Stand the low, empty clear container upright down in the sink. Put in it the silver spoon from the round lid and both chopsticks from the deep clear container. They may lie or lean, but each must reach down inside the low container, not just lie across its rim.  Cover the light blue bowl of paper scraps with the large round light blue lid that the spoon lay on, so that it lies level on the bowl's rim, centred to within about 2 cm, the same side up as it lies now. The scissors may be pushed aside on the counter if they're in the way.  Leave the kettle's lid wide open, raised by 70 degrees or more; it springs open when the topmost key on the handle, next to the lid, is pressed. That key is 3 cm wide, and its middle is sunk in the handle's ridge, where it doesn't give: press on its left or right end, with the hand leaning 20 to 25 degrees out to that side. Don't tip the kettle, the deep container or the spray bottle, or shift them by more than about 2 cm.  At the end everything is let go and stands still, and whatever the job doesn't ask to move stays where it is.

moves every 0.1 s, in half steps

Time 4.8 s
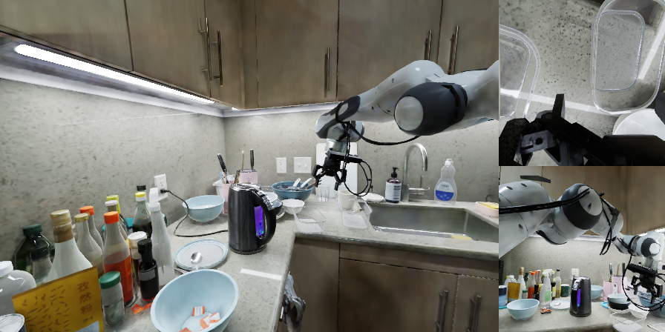C508 R586565474480598500402480499088e605486355

hold
hold
hold
hold
hold
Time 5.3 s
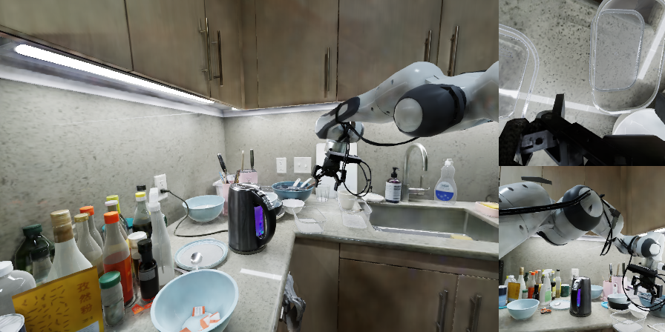C508 R585566475479598500402479499088e605487355

R498518492500500500460
R496538486500500500460
R490576476500502500460
R486606469502502499466
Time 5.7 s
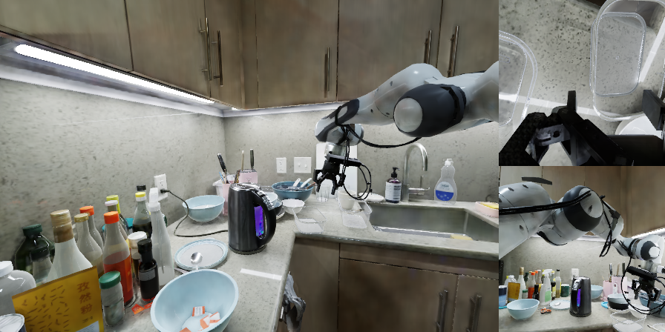C508 R585569474479598499402479500067e605487355

R481626469502502499475
R477634470503500498485
R479616477503498498494
R483596484
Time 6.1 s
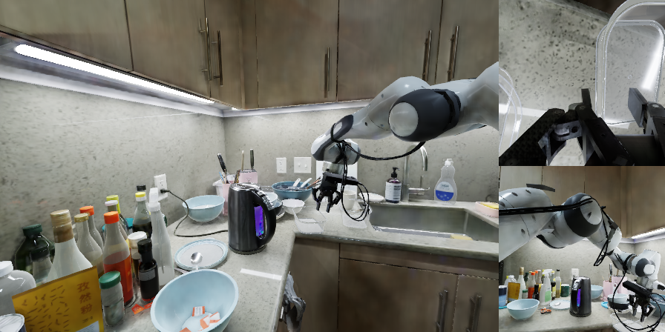C508 R581590470479598498402479503042e602490356

R490568492506496499500
R493550497506496499500
R498530497506496499500
R501516497506496499500
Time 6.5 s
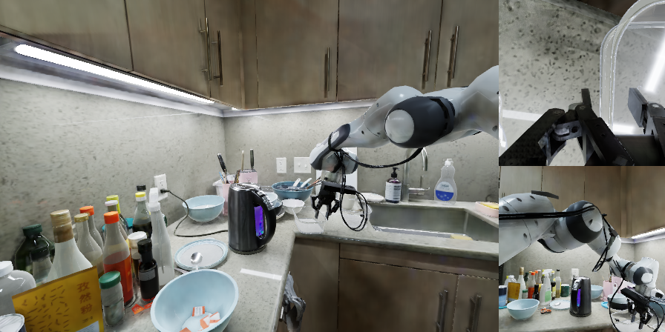C508 R579597469479598498402479504042e601493358

R501506497506494499500
R501502497506494499500
R502502496506494499500
R502502496506494499500
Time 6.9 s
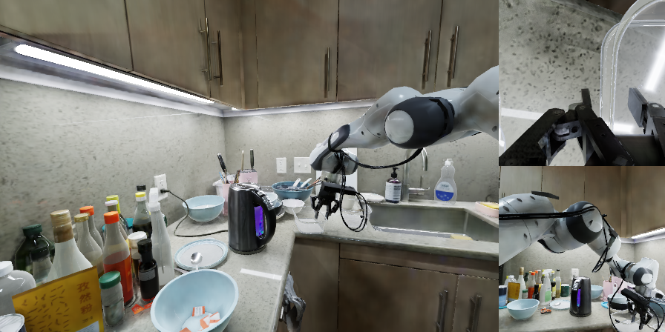C508 R579598470479598499402479503042e601493358

R501502495
R502498492
R502494492
R505492492
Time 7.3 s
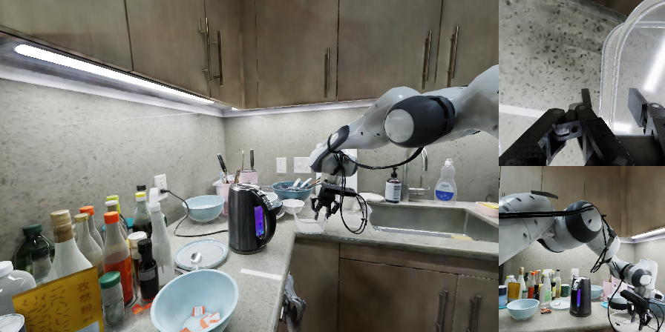C508 R579599470479598500402479500042e601493357

R504492495
R503496498
hold
hold
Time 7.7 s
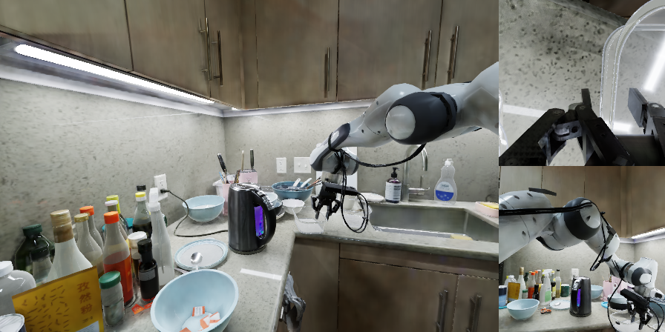C508 R580597469479598500402479500042e601491356

hold
hold
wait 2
R500502504500500500460
R500502504500500500460
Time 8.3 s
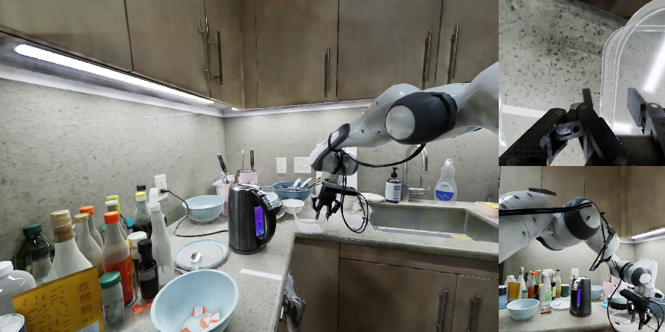C508 R580598469479598500402479500035e601491356

R499502503500500500461
R499502503500500500470
R499502503500500500480
R499502503500500500489
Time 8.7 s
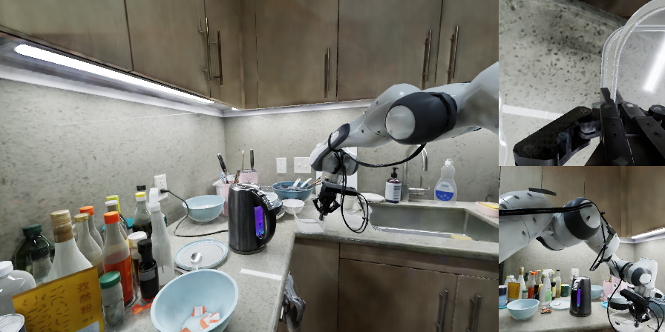C508 R580598469479598500402479500004e601491356

hold
hold
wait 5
R501478502
R501454502
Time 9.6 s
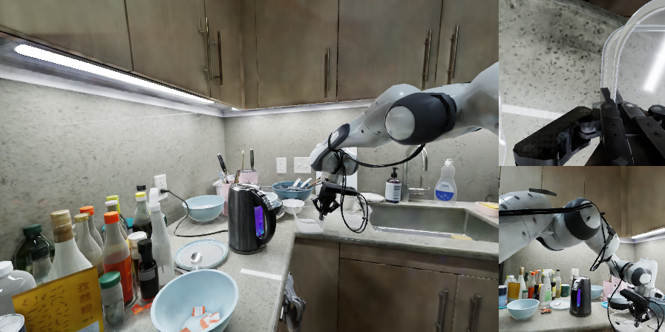C508 R580598469479598500402479500003e601491356

R500408500
R500368496
R504336488
R510320482
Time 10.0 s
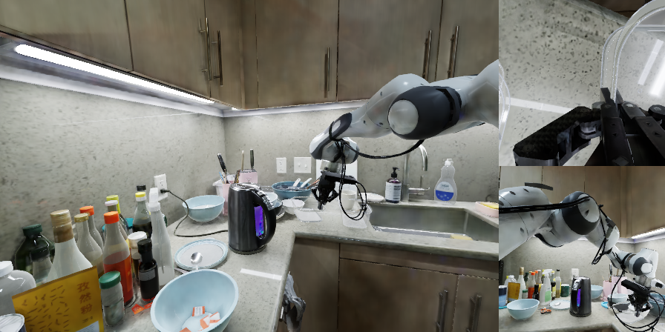C508 R579582472478597502402478499003e602487355

R538328477495508499497
R563346473495512496497
R577390472495532496497
R579428473493552497497
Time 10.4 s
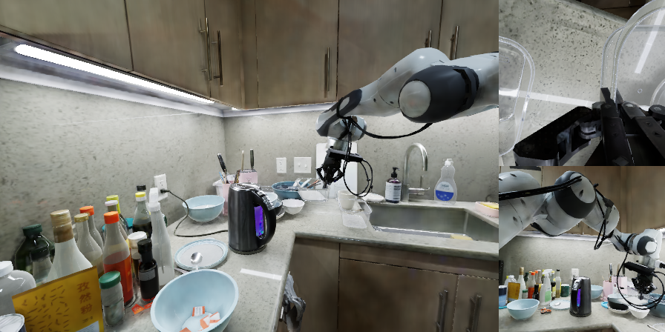C508 R584563472478597503403478503003e604480350

R585462467492566498497
R588480463492572498497
R598490464496576500497
R604492463497578499497
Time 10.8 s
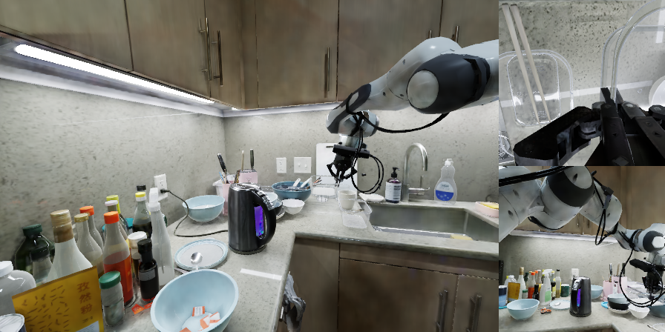C508 R600559472482598509410480539003e607475347

R608492458498578501497
R607490456499578503497
R602490457499578503497
R600490456500578504497
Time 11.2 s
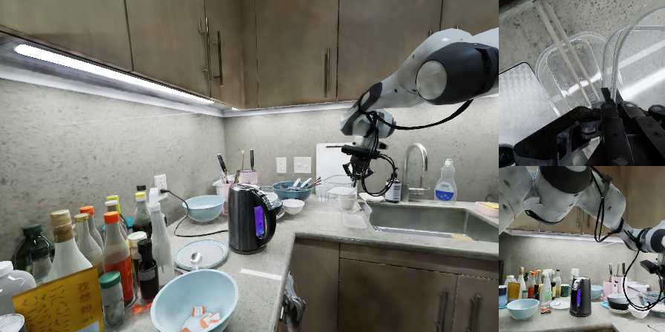C508 R616560470487598514428481566003e609471344

R598492457500578504497
R597494460500578504497
R597496460500578504497
R597496462500580504497
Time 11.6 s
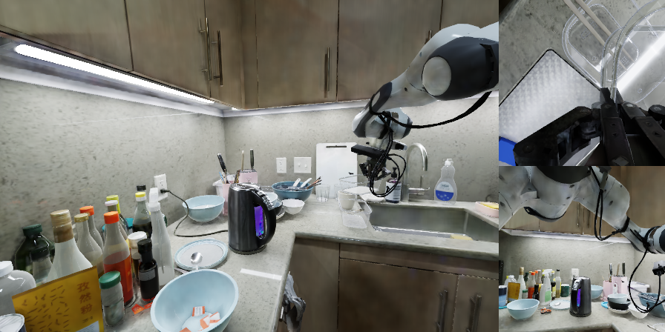C508 R635560468494598519462481590003e610469342

R591498466501578506497
R585500467501578506497
R571504471502578503497
R563510476502578503497
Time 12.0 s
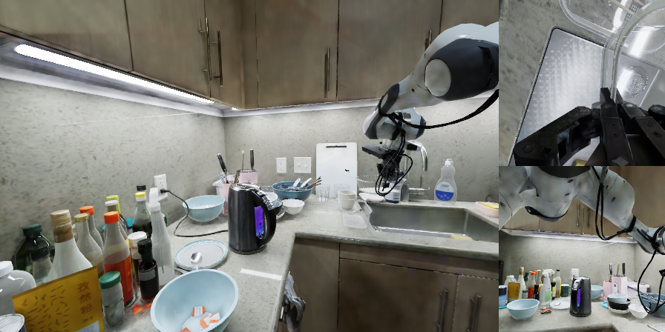C508 R650560465501598520498480598003e611468342

R559522481501572502497
R561532484501566502497
R575564489501546502497
R589590493501528502497
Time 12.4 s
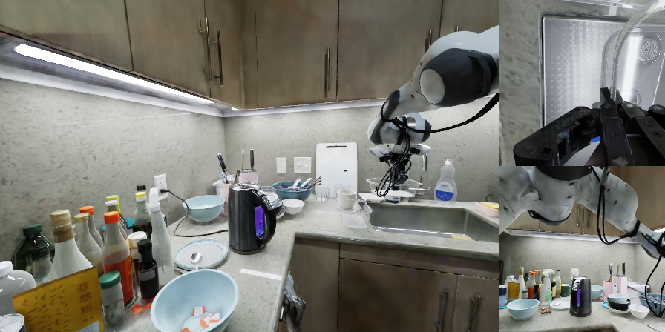C508 R658564464506598520524479595003e611470343

R585614497501516502497
R577626503501508502497
R550608509
R527582514
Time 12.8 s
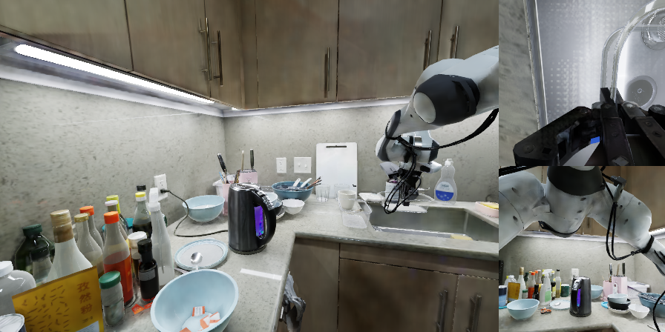C508 R670581463508598519531480593003e614478350

R509544515
R499514514
R495496510
R497490507
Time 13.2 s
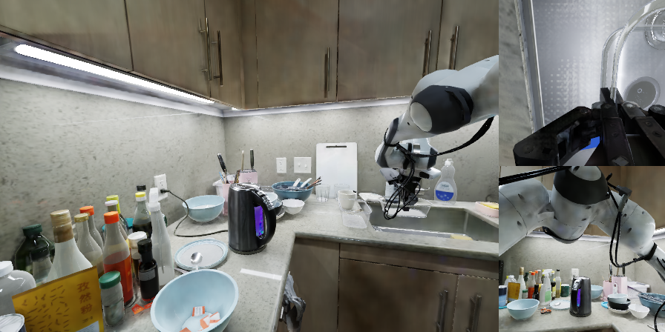C508 R672587464508598519530480593003e615482353

R498492504
R498496501
R497496499
R496496498
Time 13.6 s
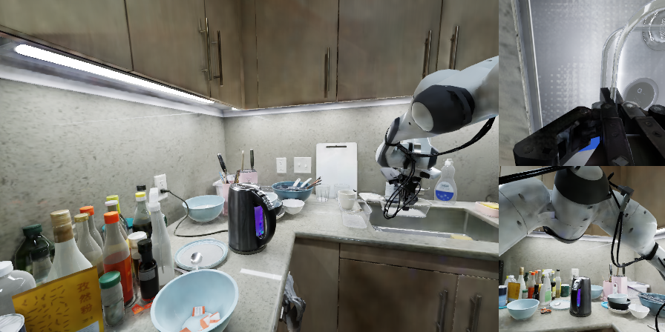C508 R672587465507598519531479593003e615482354

R495494496
R493494497
R495494496
R497498495
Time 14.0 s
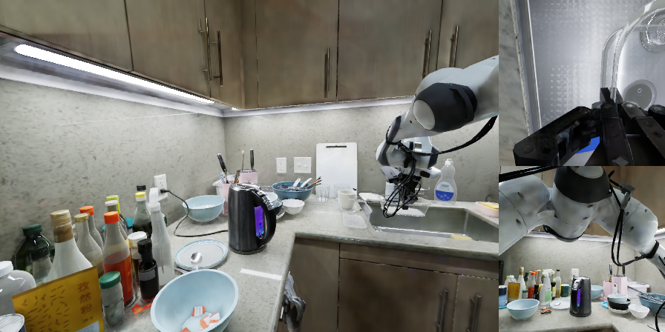C508 R672586465506598520530479593003e616481353

R499502494
R499504491
R499504491
R499502494
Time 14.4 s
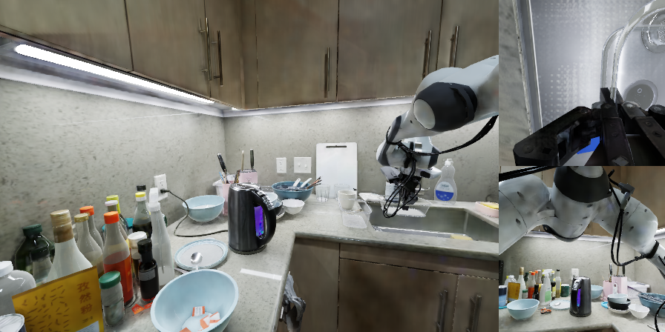C508 R671587465506598520531479593003e616481353

hold
hold
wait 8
R511520503
R518542506
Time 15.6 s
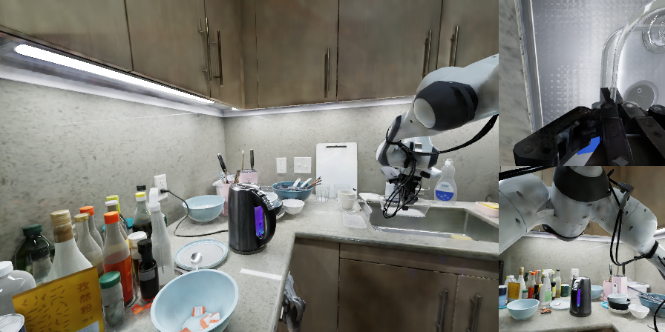C508 R671587464506598520530479593003e616481353

R529580513499502498497
R540614523
R548642532500504500497
R553658541
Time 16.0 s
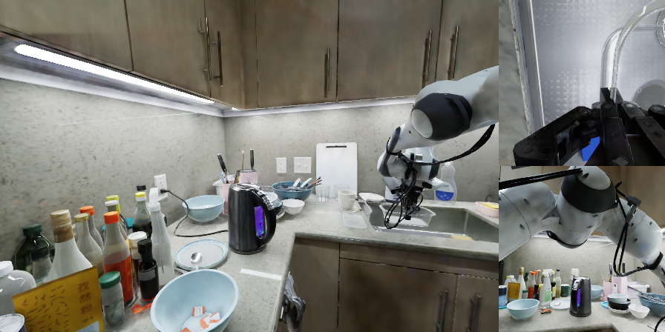C508 R674598463507598519531480593003e617486356

R545664543
R536664544
R524648539
R515632536
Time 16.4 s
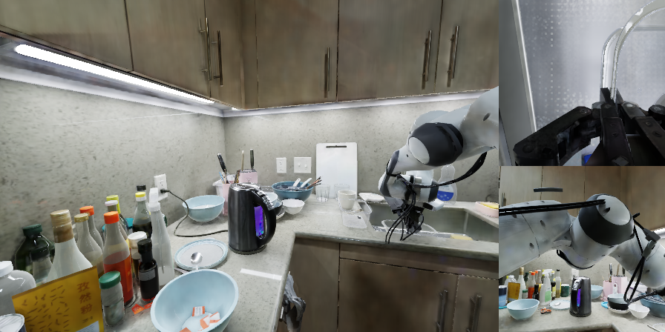C508 R679622465508598518532481593003e622502363

R508602533
R507580531
R506562529
R506552525
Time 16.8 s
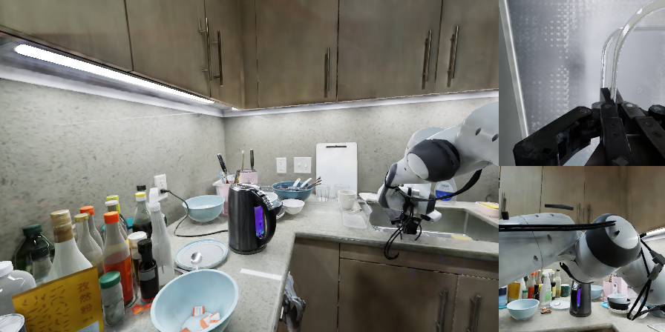C508 R679632466508598518531480593003e624511365

R506540522
R507530519
R506522517
R505518516
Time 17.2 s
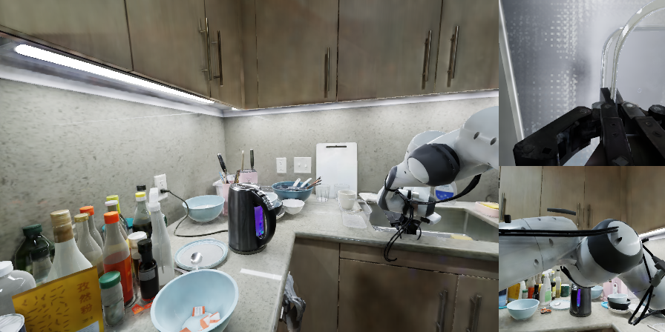C508 R679635467508598518531480593003e625514366

R505518516
R504516514
R502512511
R500506507
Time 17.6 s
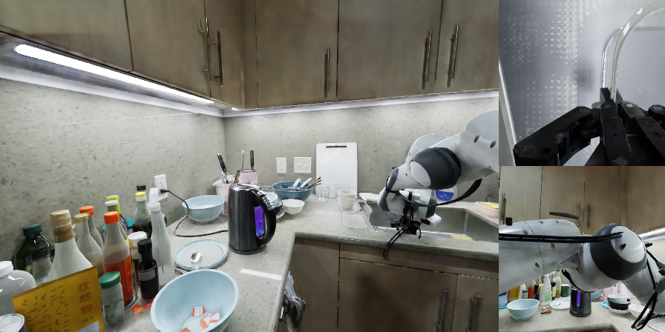C508 R680636469507598520532479592003e626516366

R496506500
R493504497
R494504494
R494504494
R496504493
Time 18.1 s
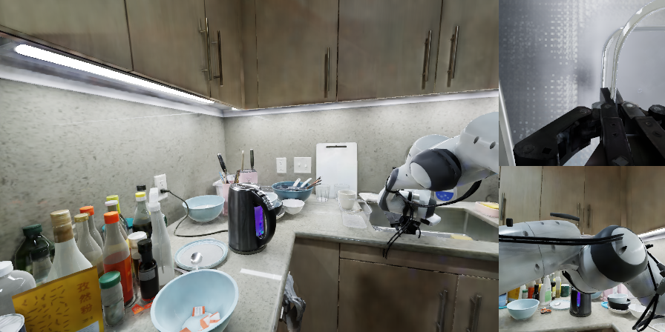C508 R681636470507598520532478592003e627517366

R496504493
R496504493
R496504493
R496504493
R498504492498502501527
R498502492498502501527
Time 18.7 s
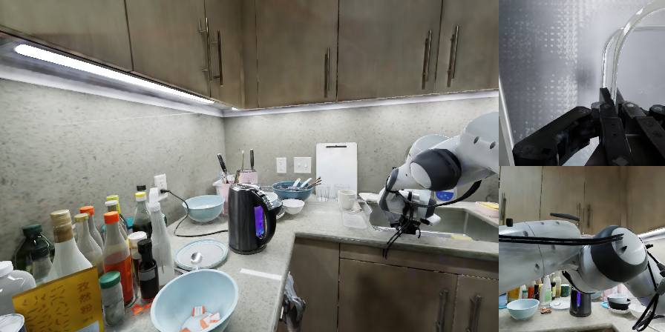C508 R680637469506598519532480592010e627517366

R499502494498502501526
R505492501501500497516
R505462501502502496507
R503438498
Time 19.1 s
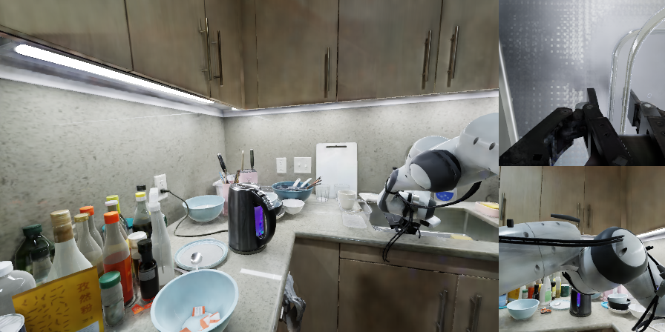C508 R679638468505598519532481593030e626516366

R502394487501500497500
R497360476499498498500
R492328463496492498500
R485308453493486500500
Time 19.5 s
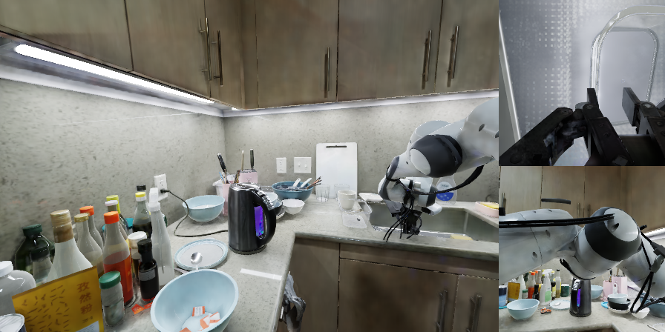C508 R680625470506598520532479592030e625508365

R482302443491484501500
R480302437489484502500
R469312430488484500500
R459320424488482500500
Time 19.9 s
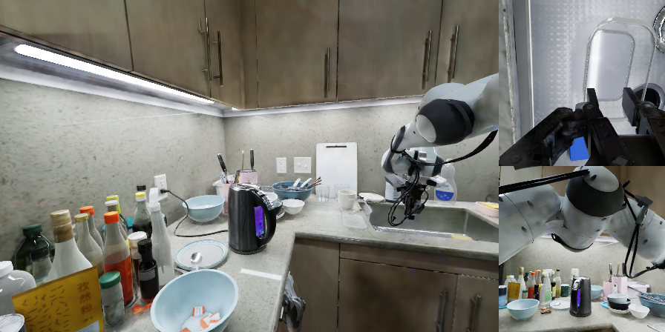C508 R677593465503598517523483596030e621487356

R433342417490478499500
R413362410492472498500
R385390399491460496500
R367412389490446495500
